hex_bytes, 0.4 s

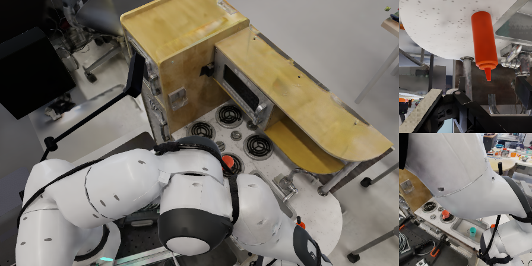R 341 1029 197, 45 59 67, -82 -1 57, 62. Camera 1152, 0 86 50, 100 0 0

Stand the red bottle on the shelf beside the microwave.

8E27F39AD8008008004A3
